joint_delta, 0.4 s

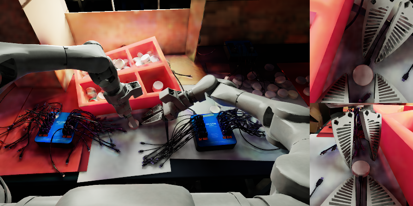R joints -27 -40 -84 -66 40 6 57, 518 18 33, -4 81 -59, 100 5 0, 21. L joints -12 34 114 -94 -86 57 -7, 515 77 42, 10 -17 -98, -89 -46 -1, 57. Camera -34 -32 801, 65 0 -76, -2 -100 -2

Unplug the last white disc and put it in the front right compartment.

R490510498494497489475501 L522484509523523478484501
